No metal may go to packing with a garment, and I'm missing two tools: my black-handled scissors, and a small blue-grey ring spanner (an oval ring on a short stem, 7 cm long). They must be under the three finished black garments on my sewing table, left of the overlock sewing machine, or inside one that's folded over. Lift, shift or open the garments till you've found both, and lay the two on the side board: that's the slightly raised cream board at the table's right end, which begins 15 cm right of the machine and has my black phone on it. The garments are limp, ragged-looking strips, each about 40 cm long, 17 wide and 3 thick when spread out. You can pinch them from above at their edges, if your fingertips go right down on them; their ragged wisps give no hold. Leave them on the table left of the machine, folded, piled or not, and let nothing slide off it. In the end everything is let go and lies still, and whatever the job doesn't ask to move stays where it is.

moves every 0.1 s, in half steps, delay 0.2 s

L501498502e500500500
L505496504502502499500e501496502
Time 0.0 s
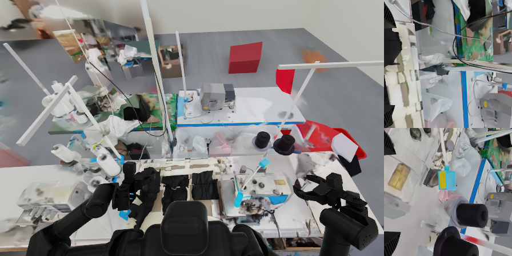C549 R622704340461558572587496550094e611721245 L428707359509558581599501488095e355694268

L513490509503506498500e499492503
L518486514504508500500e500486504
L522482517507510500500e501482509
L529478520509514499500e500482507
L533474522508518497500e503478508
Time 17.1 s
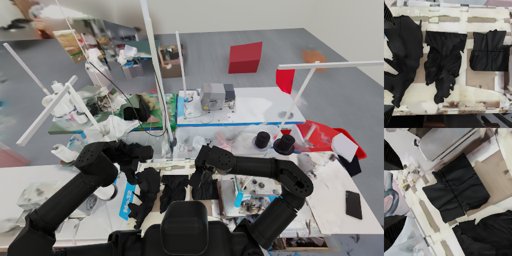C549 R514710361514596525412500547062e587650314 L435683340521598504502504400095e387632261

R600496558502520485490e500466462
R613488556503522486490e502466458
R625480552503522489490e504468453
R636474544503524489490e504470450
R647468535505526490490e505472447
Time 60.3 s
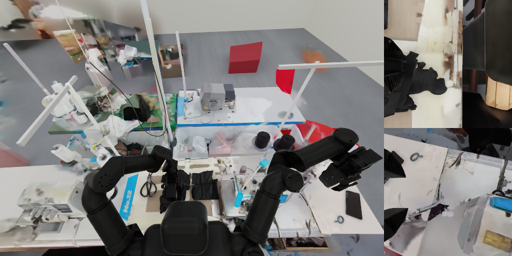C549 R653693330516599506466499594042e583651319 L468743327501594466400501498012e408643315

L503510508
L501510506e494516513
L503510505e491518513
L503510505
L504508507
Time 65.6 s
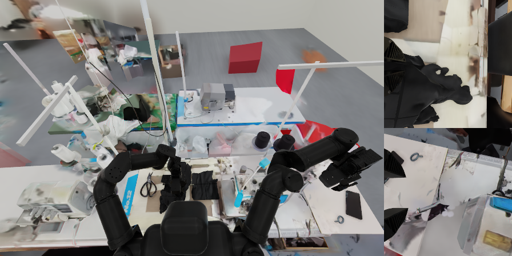C549 R653693330516599506466499594042e583651319 L471756340501595468400500498011e408659327

L505504508
L504502510
L503500508
L503502508
L504504507
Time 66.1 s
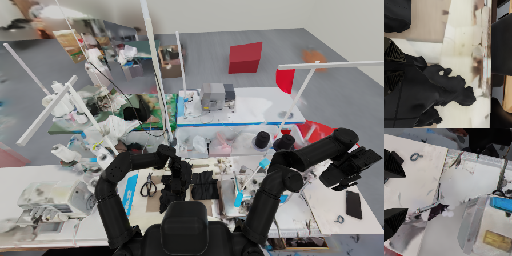C549 R653693330516599506466499594042e583651319 L471758341501595468400500498011e408662328

L504504507
L504504507
L503504508
L503504508
L504504510e494516506
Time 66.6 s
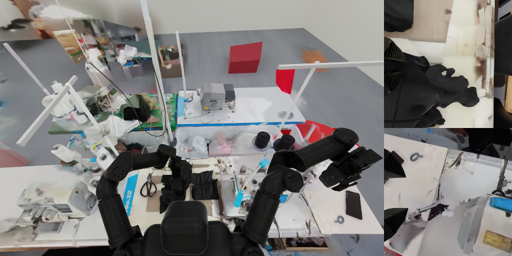C549 R653693330516599506466499594042e583651319 L471760342501595468400500498011e408663329

L504504507e493516504
L505500504
L504496502
L502494503
L502494503
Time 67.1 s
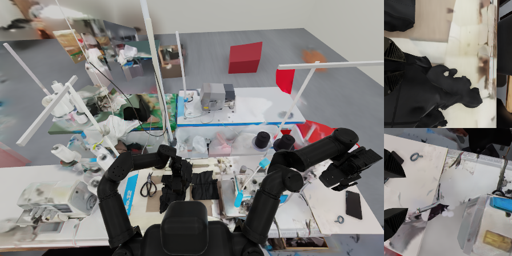C549 R653693330516599506466499594042e583651319 L472761343501595468400500498011e408665330

L502496503
hold
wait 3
L500502488
L501506478
L500508477
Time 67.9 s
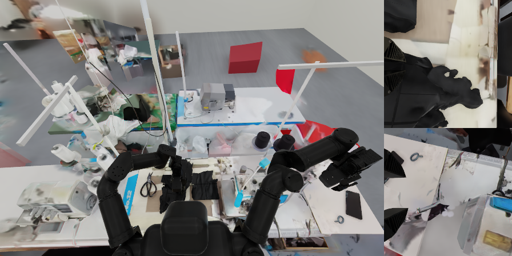C549 R653693330516599506466499594042e583651319 L472760343502595468400501498011e407665330

L498506485
L497504488
L499506487
L499506487
L498506489
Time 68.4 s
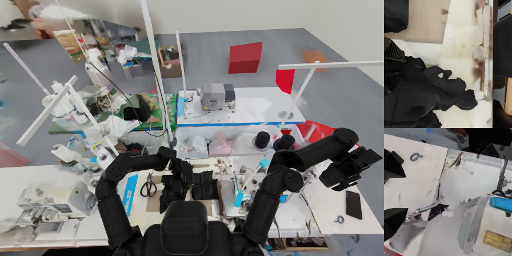C549 R653693330516599506466499594042e583651319 L472761339502595468400501498011e406664329

L498506489
L497506488
L498504489
L499502494
L498502497
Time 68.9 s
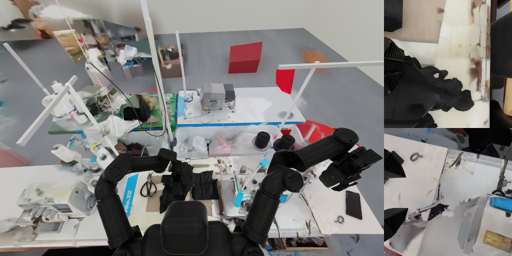C549 R653693330516599506466499594042e583651319 L472762337502595468400501498011e406664329

hold
hold
L499502498501500502521
L500502500500500500521
L500500500500500500518
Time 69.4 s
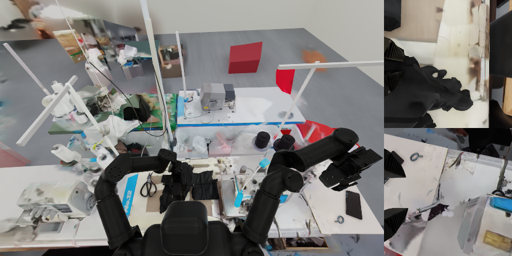C549 R653693330516599506466499594042e583651319 L472762337501595468400501498018e406663329

L500502500500500500507
hold
hold
hold
hold
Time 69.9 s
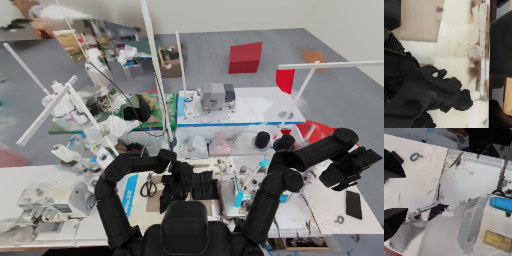C549 R653693330516599506466499594042e583651319 L472762337501595468400501498030e405662328

L494460501500500500517
L487418506500500500517
L466406517510498501515
L443418522519496500507
L426426518522496501500
L423430517522496501500
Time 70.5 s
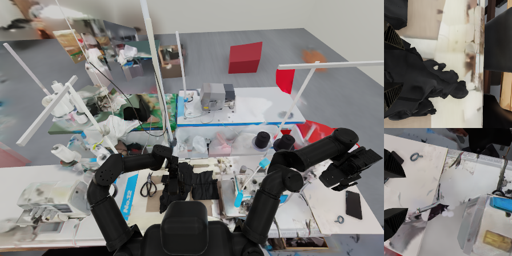C549 R653693330516599506466499594042e583651319 L465747339501596473400500496047e398656320

L423430517520496502500
L423430517520496502500
L423432517522496501500
L423432517522494501500
L457458510513496501500
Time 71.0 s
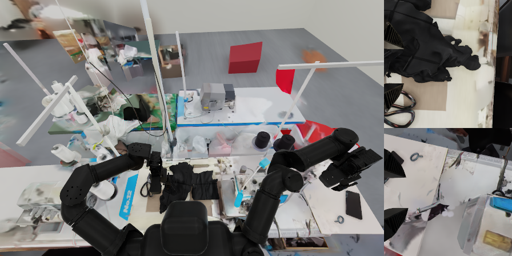C549 R653693330516599506466499594042e583651319 L445730343500600491400499493048e384651304

L488484503
hold
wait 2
L498506501e500500500
L499526506500496500500e505498504
L497552511501492502500e513492509
